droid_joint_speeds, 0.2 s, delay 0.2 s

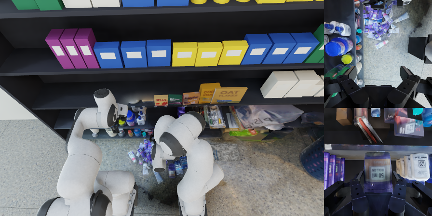R joints 31 18 15 -159 -135 109 -52, 403 -12 73, 94 2 -34, -3 100 0, 52. L joints 1 -42 0 -153 -1 112 44, 334 231 319, 2 -2 -100, -100 -3 -2, 85. Camera -165 -40 1250, 56 0 -83, -1 -100 0

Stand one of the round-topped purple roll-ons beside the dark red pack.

[-0.05, 0.29, -0.18, 0.31, -0.26, -0.06, -0.01, 0.86, 0.00, 0.00, 0.00, 0.00, 0.00, 0.00, 0.00, 0.00]
